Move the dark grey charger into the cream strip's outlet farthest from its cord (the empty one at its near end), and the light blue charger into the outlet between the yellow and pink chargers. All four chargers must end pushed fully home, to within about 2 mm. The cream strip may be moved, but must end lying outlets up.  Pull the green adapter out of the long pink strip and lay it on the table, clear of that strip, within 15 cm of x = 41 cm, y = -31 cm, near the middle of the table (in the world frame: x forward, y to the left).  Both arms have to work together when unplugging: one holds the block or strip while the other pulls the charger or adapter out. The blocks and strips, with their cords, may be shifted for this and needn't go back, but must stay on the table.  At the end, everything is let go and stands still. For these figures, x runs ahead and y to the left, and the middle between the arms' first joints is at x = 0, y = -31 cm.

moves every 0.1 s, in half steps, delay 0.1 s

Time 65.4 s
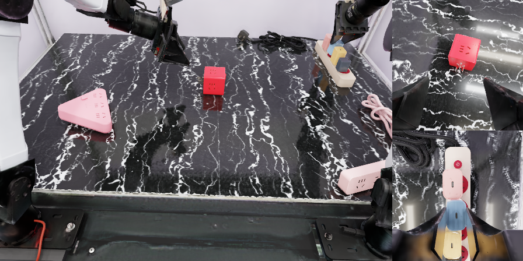C544 R612599457501573568600501498028 L494588414591539517519499402083

R498506496
R498506496
R498506496
R498506496
R497516489493500502490
R492524482489500503490
R491534475484502502490
R489542468480502503490
R488560458475502503490
R485578449469502506490
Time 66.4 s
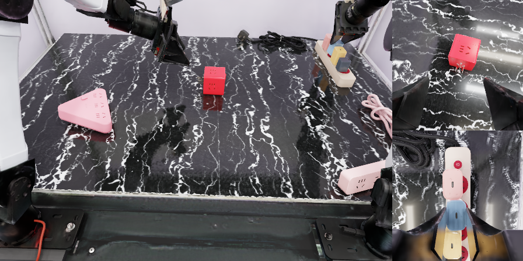C544 R612599457501573568600500498028 L494588414591539517519499402083

R483604434461502507490
R480628420452502510490
R475662399441502510490
R468694376428502512490
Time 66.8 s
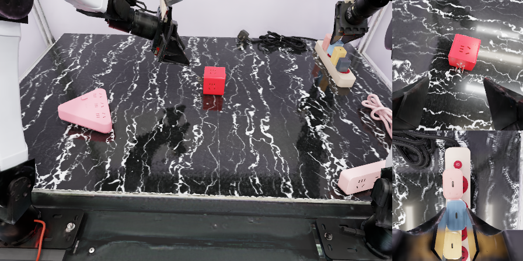C544 R612599456501573569600500498028 L494588414591539517519499402083

R465712362420502512490
R462730348413500514490
R465726351413500516490
R466722352416502519490
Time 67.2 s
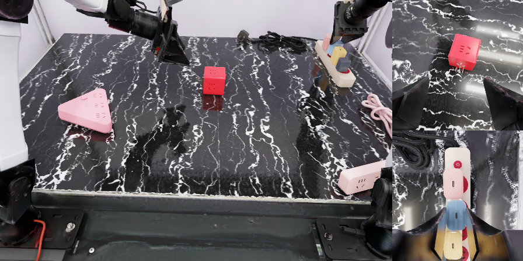C544 R612599456503572569600498497028 L494588414591539517519499402083

R466722352414502521490
R466722352414502521490
R466722352414502518490
R465722351414500518490
R465722351414500518490
R466722352414500518490
R466722352414502518490
R465722351414502518490
R466722352414502518490
R466722352414502518490
R466722352414502518490
R466722352414500518490
R468698368423500515490
R469674385431500512490
R471652400441500510490
R472630416448500508490
R471632414449500507490
